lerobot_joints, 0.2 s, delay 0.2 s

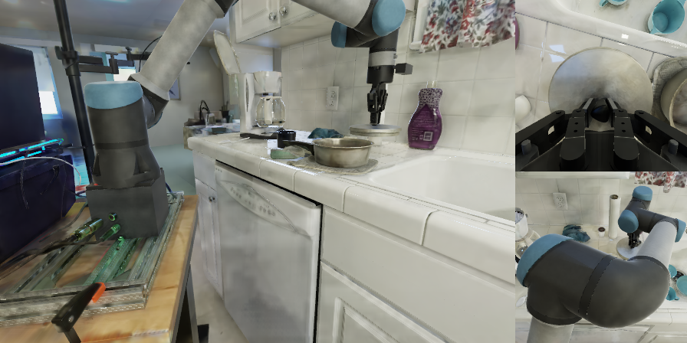R joints -181 -52 72 -110 -90 49, 733 120 116, 0 0 -100, -76 -65 0, 18. Camera 232 -642 184, 14 95 -28, 99 -15 -2
{"j1.pos": -181.1, "j2.pos": -51.7, "j3.pos": 71.8, "j4.pos": -109.9, "j5.pos": -90.1, "j6.pos": 48.5, "grip.pos": 22}

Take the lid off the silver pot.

{"j1.pos": -181.1, "j2.pos": -50.0, "j3.pos": 74.0, "j4.pos": -113.8, "j5.pos": -90.0, "j6.pos": 48.5, "grip.pos": 0}
